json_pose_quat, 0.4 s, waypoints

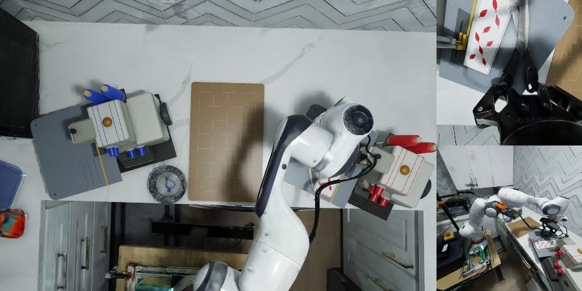R 636 -357 106, 0 0 -100, -8 100 0, 60. Camera 536 -60 1147, 3 0 -100, 7 -100 0
{"arm": {"position": [0.636, -0.357, 0.106], "rotation": [0.001, 0.040, -0.999, -0.002], "gripper": 0.060}}

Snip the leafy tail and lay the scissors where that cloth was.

{"arm": {"position": [0.637, -0.358, 0.100], "gripper": 0.073}}
